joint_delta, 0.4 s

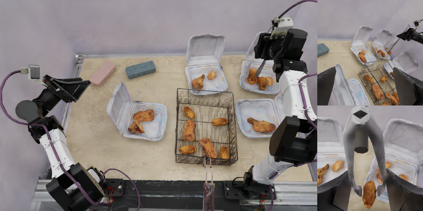R joints -12 96 88 -13 -16 -6, 507 -365 302, 93 9 -36, 9 -100 0, 51. L joints 39 61 43 46 74 -63, 292 317 377, 80 -59 13, -54 -62 57, 87. Camera -157 3 986, 50 6 -87, 3 -100 -5

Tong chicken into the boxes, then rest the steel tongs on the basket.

R489590578531599535474 L500500500500500500501
